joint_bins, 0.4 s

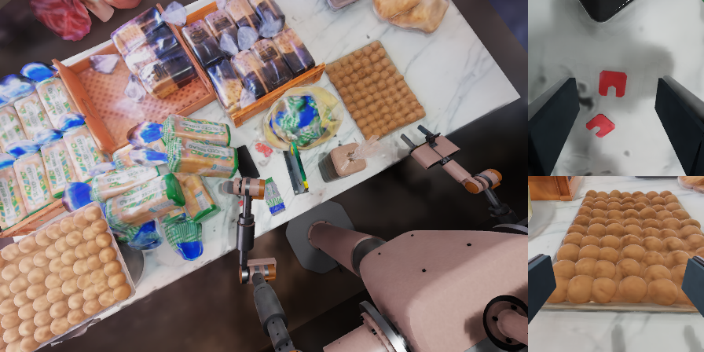R joints 60 -73 -80 -121 19 24 1, 362 -410 131, 92 1 -39, 1 -100 0, 78. L joints -110 -84 119 -99 -16 113 3, 472 325 49, 0 -1 -100, -58 -81 1, 46. Camera 372 288 1048, 12 -7 -99, -46 -89 0

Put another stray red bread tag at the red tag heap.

128 128 128 128 128 128 128 253 132 129 130 136 129 117 129 149
